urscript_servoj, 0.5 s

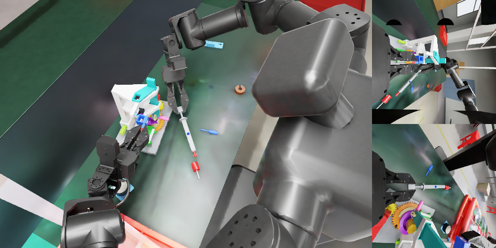R joints -70 -47 94 -67 -24 -31 82, 394 -175 57, -42 41 -81, 71 71 0, 20. L joints -45 64 -65 -113 52 6 -31, 413 28 187, 21 -91 -36, -98 -21 -2, 8. Camera 101 321 886, 25 -46 -85, -88 -47 0
servoj([-1.2183, -0.8253, 1.6466, -1.1755, -0.4165, -0.5398, 1.4317]) # right
rq_move(208) # right
servoj([-0.7788, 1.1207, -1.1364, -1.9651, 0.9076, 0.1085, -0.5335]) # left
rq_move(236) # left

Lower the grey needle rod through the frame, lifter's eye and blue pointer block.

servoj([-1.2204, -0.8298, 1.6442, -1.1863, -0.4212, -0.5357, 1.4314]) # right
rq_move(255) # right
rq_move(255) # left
